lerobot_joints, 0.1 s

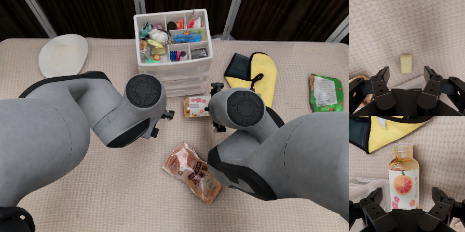R joints 14 19 -8 -140 -33 183 81, 555 -149 82, 39 2 -92, -92 -6 -40, 85. L joints -13 24 -6 -129 34 164 105, 550 44 64, 26 3 -96, 32 94 11, 60. Camera 236 -24 834, 36 0 -93, 0 -100 0
{"right_j1.pos": 14.0, "right_j2.pos": 19.1, "right_j3.pos": -8.5, "right_j4.pos": -140.2, "right_j5.pos": -32.6, "right_j6.pos": 183.1, "right_j7.pos": 81.0, "right_grip.pos": 100, "left_j1.pos": -13.0, "left_j2.pos": 24.4, "left_j3.pos": -5.8, "left_j4.pos": -128.7, "left_j5.pos": 33.7, "left_j6.pos": 164.3, "left_j7.pos": 104.8, "left_grip.pos": 71}

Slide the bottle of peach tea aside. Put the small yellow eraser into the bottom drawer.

{"right_j1.pos": 17.0, "right_j2.pos": 25.7, "right_j3.pos": -11.3, "right_j4.pos": -135.9, "right_j5.pos": -32.3, "right_j6.pos": 186.2, "right_j7.pos": 82.2, "right_grip.pos": 100, "left_j1.pos": -14.1, "left_j2.pos": 29.3, "left_j3.pos": -4.0, "left_j4.pos": -125.5, "left_j5.pos": 35.9, "left_j6.pos": 166.2, "left_j7.pos": 103.8, "left_grip.pos": 71}
